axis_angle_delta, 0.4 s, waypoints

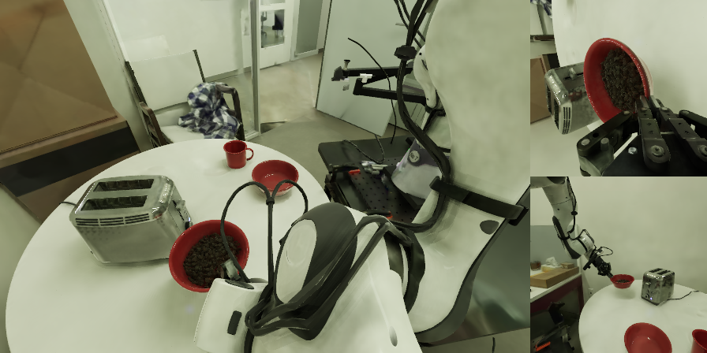R 577 239 151, 33 -63 -70, -29 64 -71, 5. Camera 541 436 584, -12 -74 -66, -99 17 0

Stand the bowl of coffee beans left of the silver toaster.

position: 6.6 5.0 -3.5; rotation: 0.01 0.10 0.99 11.7; gripper: 0.0
